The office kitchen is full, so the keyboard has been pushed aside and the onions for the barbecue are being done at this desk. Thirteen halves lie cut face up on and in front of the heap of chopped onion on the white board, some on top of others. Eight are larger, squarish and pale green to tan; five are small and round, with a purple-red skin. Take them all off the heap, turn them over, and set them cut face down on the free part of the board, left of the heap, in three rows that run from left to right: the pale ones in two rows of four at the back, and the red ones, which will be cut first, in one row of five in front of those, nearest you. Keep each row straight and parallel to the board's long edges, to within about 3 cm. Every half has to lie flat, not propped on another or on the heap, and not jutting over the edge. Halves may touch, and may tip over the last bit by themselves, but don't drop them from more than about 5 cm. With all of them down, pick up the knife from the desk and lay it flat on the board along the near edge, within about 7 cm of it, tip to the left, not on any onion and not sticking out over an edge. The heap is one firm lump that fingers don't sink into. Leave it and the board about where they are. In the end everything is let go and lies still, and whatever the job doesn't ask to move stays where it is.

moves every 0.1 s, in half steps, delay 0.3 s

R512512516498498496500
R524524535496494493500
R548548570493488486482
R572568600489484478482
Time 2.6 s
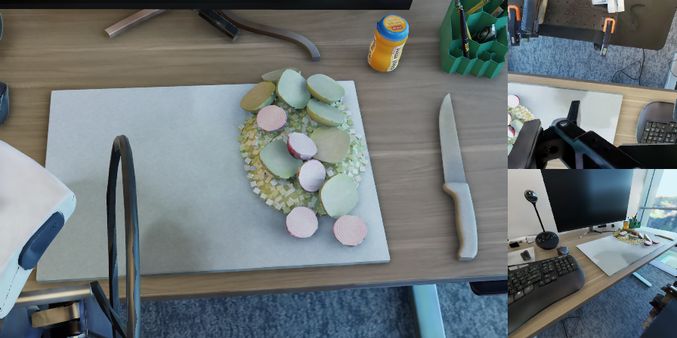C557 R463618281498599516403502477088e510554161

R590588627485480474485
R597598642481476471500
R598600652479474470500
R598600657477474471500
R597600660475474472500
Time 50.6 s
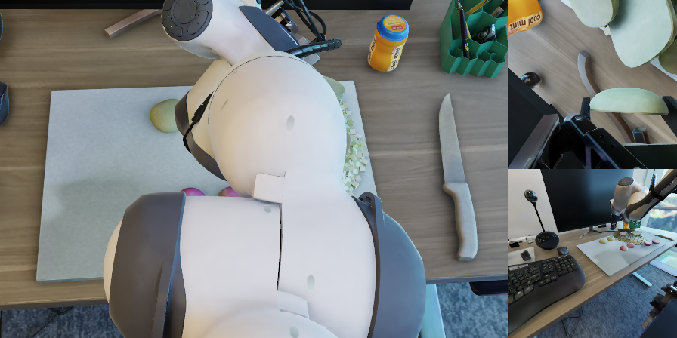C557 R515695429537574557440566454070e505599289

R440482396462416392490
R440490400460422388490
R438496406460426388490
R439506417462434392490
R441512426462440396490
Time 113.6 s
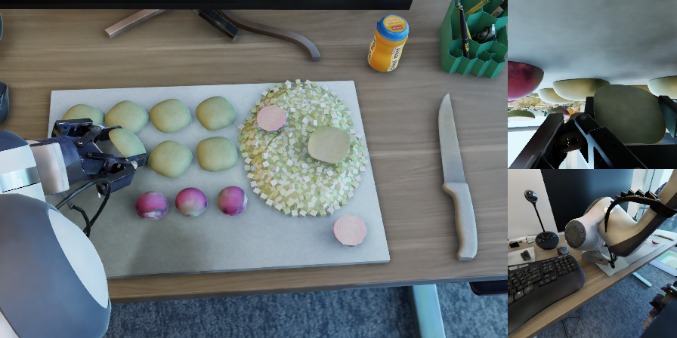C557 R463707390565547559433500574064e457592275

R506506490
R505502491
R501500493
R500498496
R500496496
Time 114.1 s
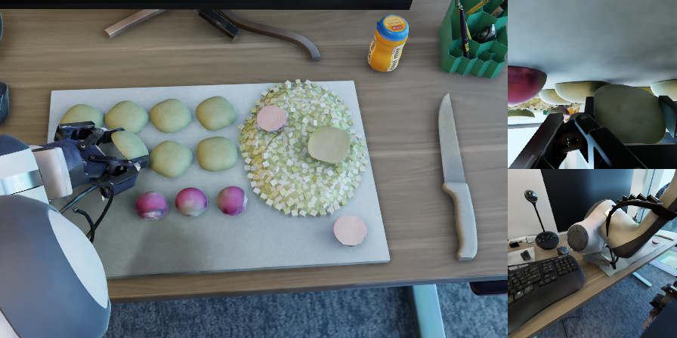C557 R464708389565546560432500574064e457593275

R501496497
R501494497
R501494497
R499496498
hold
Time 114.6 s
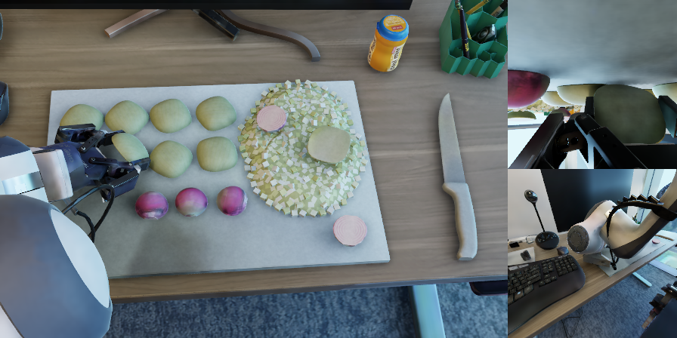C557 R464708389565547560432500574064e457592275

hold
hold
hold
hold
hold
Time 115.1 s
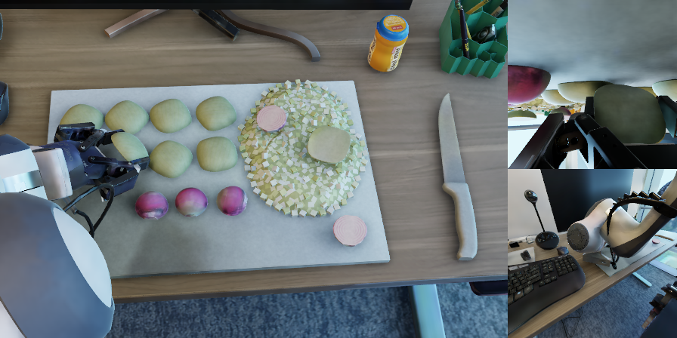C557 R464707388565547559433500574064e458592275

R501500502500500500518
R501500502500500500518
R501498502500500500518
R501498502500500500511
R496476497497498499500
R495456494496498500500
R503432487476490505489
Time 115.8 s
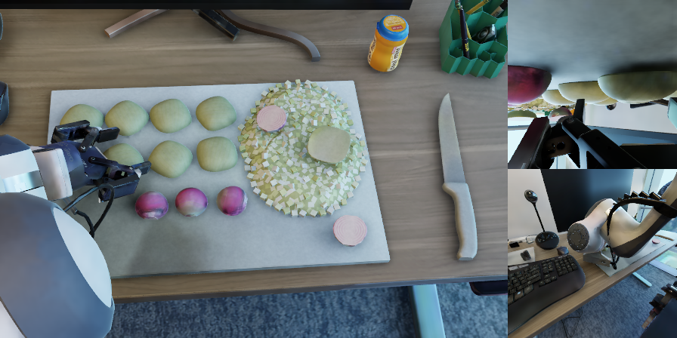C557 R464707389565547559433500574082e458590275

R513416482459482511489
R535420480436472520492
R555428480421464530500
R568444480421458535500
R570458483426454539500
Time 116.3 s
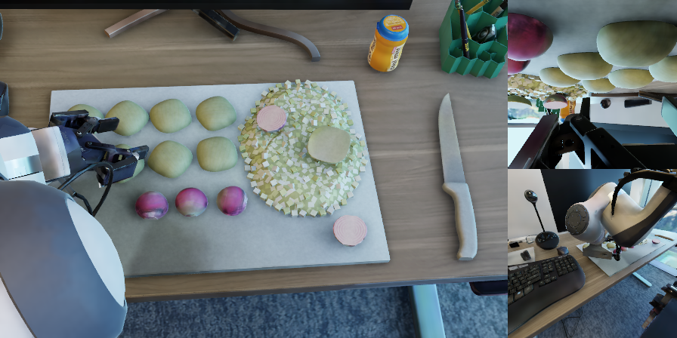C557 R465697389561556557428509568071e465582274

R571472485435450541500
R565482488444450541500
R543492492463460534500
R554496500477456534500
R564498504484450539500
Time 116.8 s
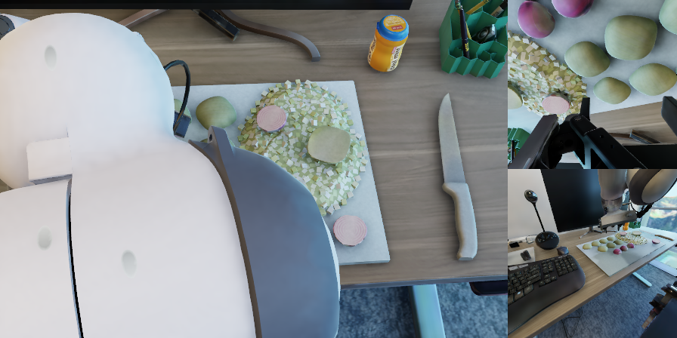C557 R480687388534588535410519540071e490567273

R592502510504438540500
R623498519525430541500
R637504524553428530500
R632514524571430523500
R605528526582438513500
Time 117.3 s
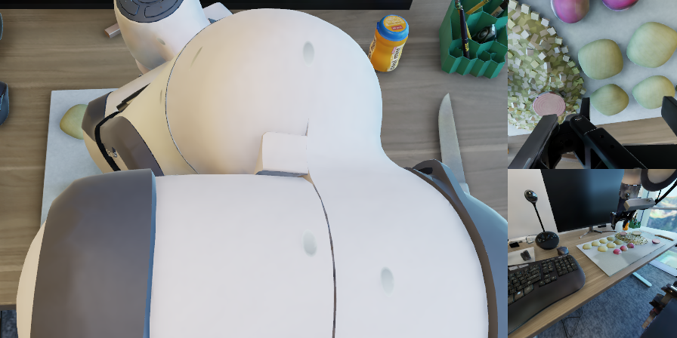C557 R494685389502594533400500504071e514566271

R582536531583446506500
R558542536575460503500
R543544541567468500500
R531548549551480499500
R525554555538490499500
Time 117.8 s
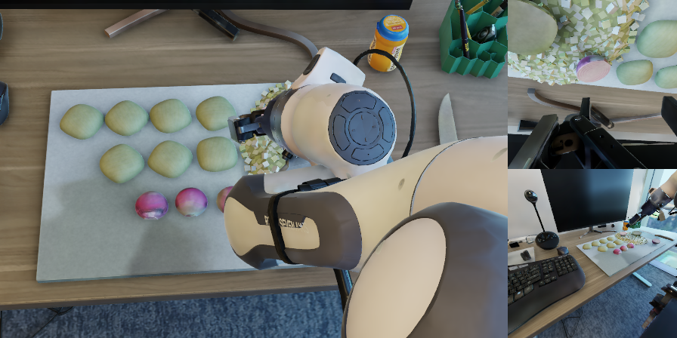C557 R515687390475571566408503462071e543577267

R522542549523498502500
R518530540514502502500e514570515
R520518530510504502500
R522512522507506501500
R526514516504506500500
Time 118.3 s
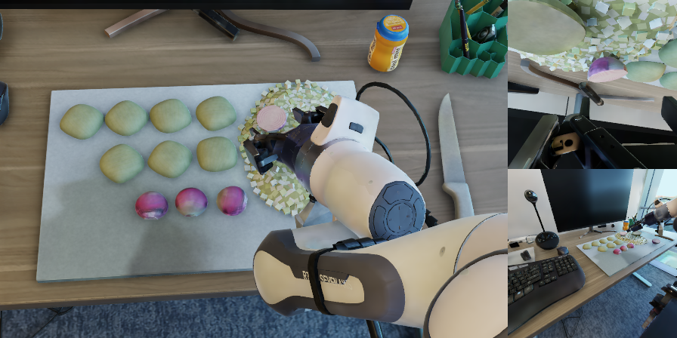C557 R516694394467556576413513453071e554594268

R527516514503506501500
R523518511503506501500
R516516505
R508512503
R501506502
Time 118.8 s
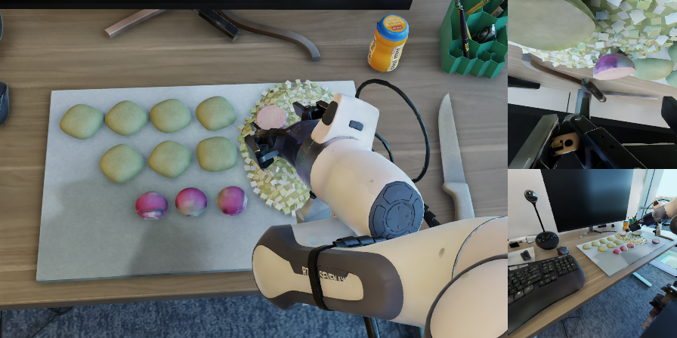C557 R518694397468554578412514454071e555598269

hold
R496496502
R496496502
hold
hold
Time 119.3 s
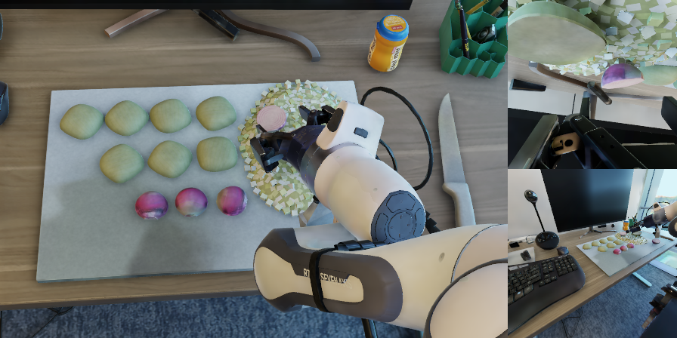C557 R519695397469553579412514455071e555600269

R503498496
R503496496
R502496495
R500496496
R500498496
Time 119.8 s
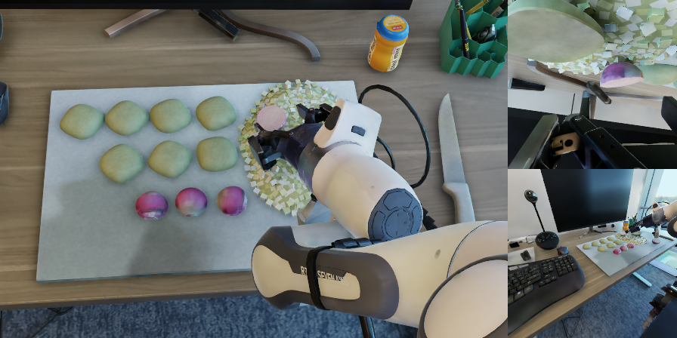C557 R519696398469553579412514455071e554600270

R497500495
R497500495
R497502495
R497502495
hold
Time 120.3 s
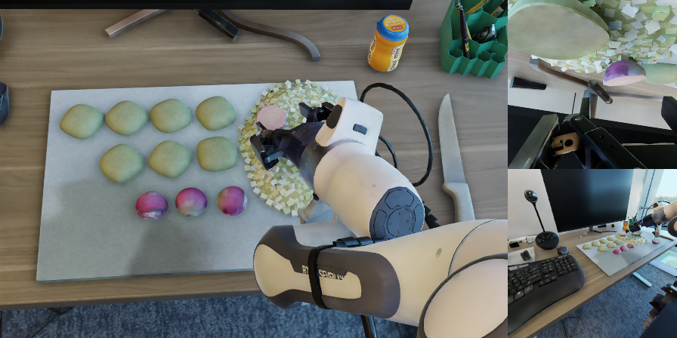C557 R519695398469553579412515455071e554600270

hold
hold
hold
hold
R495512513501502502500
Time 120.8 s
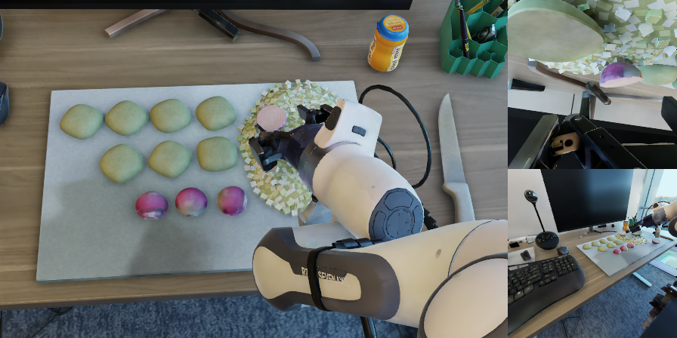C557 R519695397469554578412514455071e554599270

R490526525
R487536533
R485542541
R490544543
R494544541
R498542537
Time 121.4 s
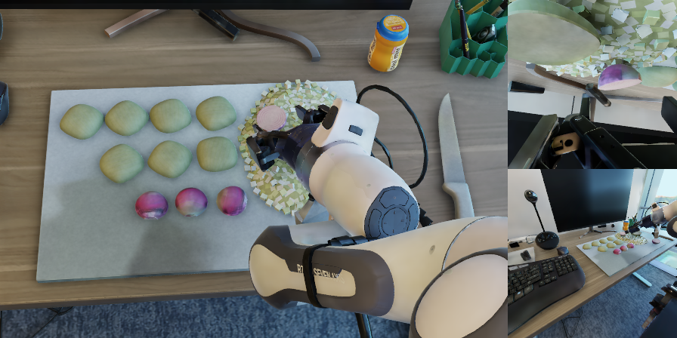C557 R517697398469554578412514455071e553601271

R501536533
R500530527
R500524522
R500520518
R501518515
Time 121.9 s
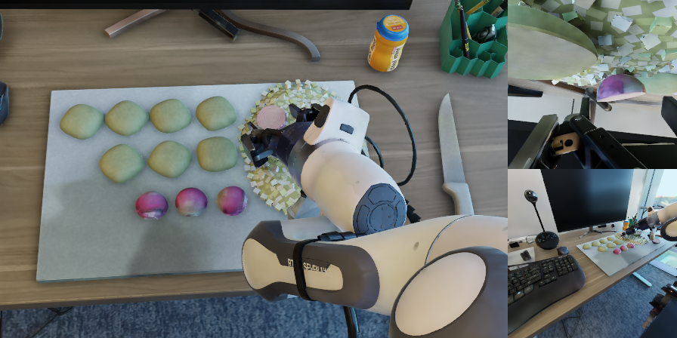C557 R516701402469554579411513456071e552605274

R501518515
R500514513
R498510510502498499460
R496504506502498499460
R498500501500500500460
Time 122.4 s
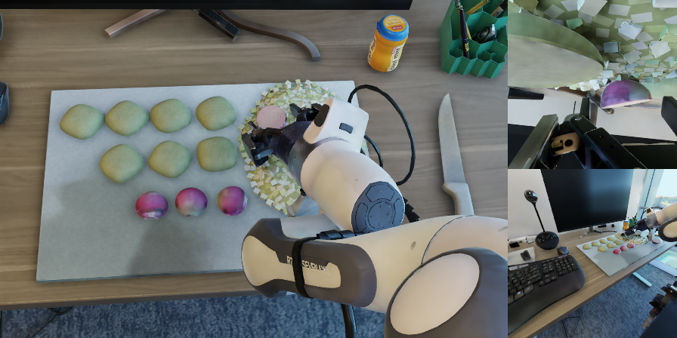C557 R517703404470554579411513456071e551608274

R499496498500500500460e513502489
R500478496499500498460e512480488
R497460495497500499460
R483440484488496488460
R469428469474490475490
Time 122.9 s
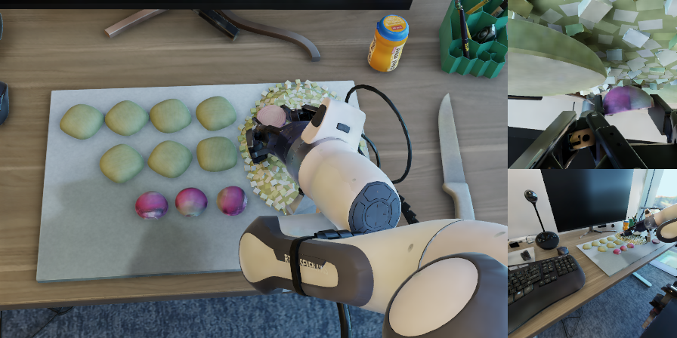C557 R516704405469553579411515456049e551608274

R445424443457476450490
R430422425444462427490
R421430408443446408490
R424436397448436399490
R428452391465424397490
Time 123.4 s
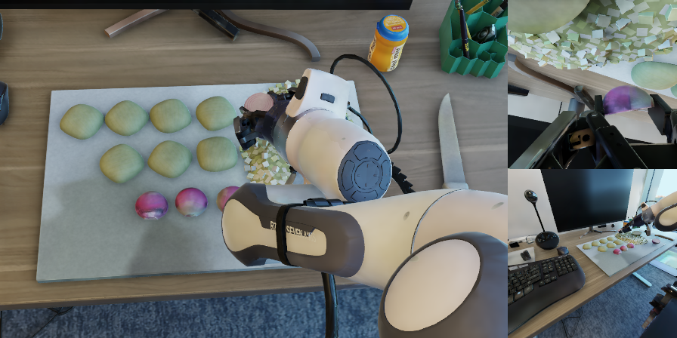C557 R506696404470568567421521443048e544595274

R431470391474414399490
R432488395491408402490
R433498401501406403490
R435502409515412403490
R436502416524416403490
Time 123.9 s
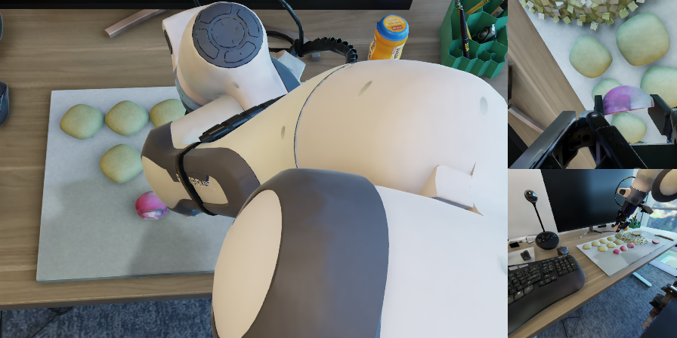C557 R485689390495592539481538409048e521570273

R438498424533430405490
R438496428542438408490
R441498435546452413490
R443502439550462417490
R454512447546474430490
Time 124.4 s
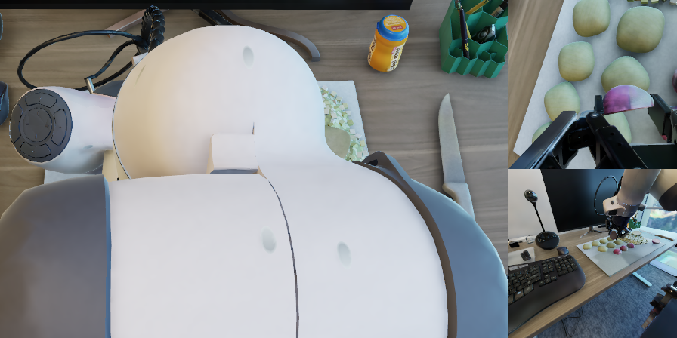C557 R470694378524578557556537426048e499565272

R464524455542482441490
R481536467531490455490
R493544477525496465490
R502546486518498478490
R504544494515500486490
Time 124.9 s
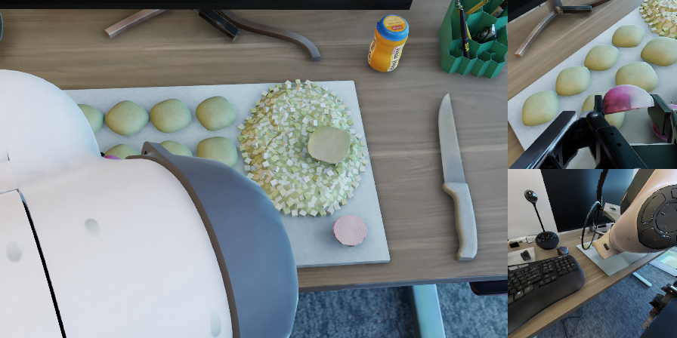C557 R458696369541541582583520448048e480568272

R506542499510500493490e461544511
R509542500507500496490
R509536500
R509532500
R510524497
